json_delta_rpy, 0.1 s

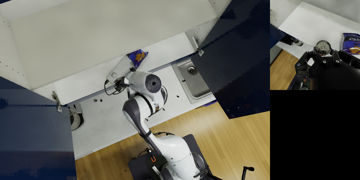R 661 115 724, 48 27 -83, 49 -87 0, 58. Camera 340 166 1683, 23 -10 -97, -40 -92 0

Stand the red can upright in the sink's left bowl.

{"arm": {"position": {"x": -7.5, "y": -1.8, "z": 0.2}, "rotation": {"roll": -0.1, "pitch": -0.1, "yaw": 0.0}, "grip": 0.21}}
